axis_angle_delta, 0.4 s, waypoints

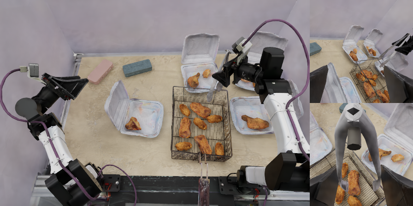R 374 -198 313, 63 72 -30, 75 -67 -3, 64. L 292 317 376, 80 -59 13, -54 -62 57, 87. Camera -157 3 986, 50 6 -87, 3 -100 -5

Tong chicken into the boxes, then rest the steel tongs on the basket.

right position: -1.7 3.3 -2.6; rotation: 0.31 -0.53 0.79 7.0; gripper: 6.1
left position: 0.0 0.0 0.0; gripper: 8.8
